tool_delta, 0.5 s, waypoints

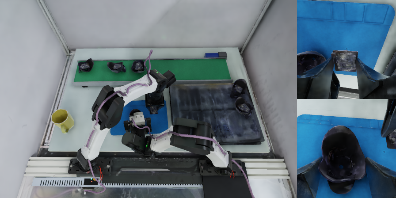R -76 917 403, -13 24 96, 99 -1 14, 75. L 8 889 464, -10 98 18, 99 10 6, 39. Camera 950, -2 86 50, 100 2 0

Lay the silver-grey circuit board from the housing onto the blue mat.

R495503500499499497487 L502506521501507498489
